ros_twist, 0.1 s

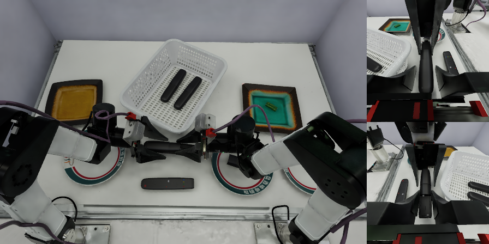R 246 7 90, 9 99 -12, 100 -9 0, 31. L 254 59 69, -9 -99 -12, -100 9 0, 55. Camera 1 5 707, 47 -1 -88, -2 -100 1

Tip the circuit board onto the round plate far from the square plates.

right_twist: {linear: {x: 0.000, y: 0.000, z: 0.000}, angular: {x: 0.00, y: 0.00, z: 0.00}}
right_gripper: {position: 0.020}
left_twist: {linear: {x: 0.001, y: -0.001, z: 0.004}, angular: {x: 0.00, y: 0.00, z: 0.00}}
left_gripper: {position: 0.056}
